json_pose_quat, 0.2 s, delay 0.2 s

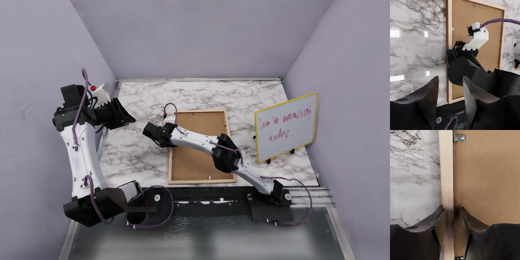R 285 162 28, 57 -2 -82, 0 -100 3, 23. L 263 305 279, 64 -37 -67, 3 -86 51, 35. Camera -112 42 853, 49 -1 -87, -1 -100 0
{"right": {"position": [0.285, 0.162, 0.028], "rotation": [0.012, 0.954, 0.004, 0.298], "gripper": 0.023}, "left": {"position": [0.263, 0.305, 0.279], "rotation": [0.243, 0.908, 0.105, 0.323], "gripper": 0.035}}

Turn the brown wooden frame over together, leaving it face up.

{"right": {"position": [0.285, 0.164, 0.030], "rotation": [0.010, 0.956, 0.008, 0.293], "gripper": 0.000}}
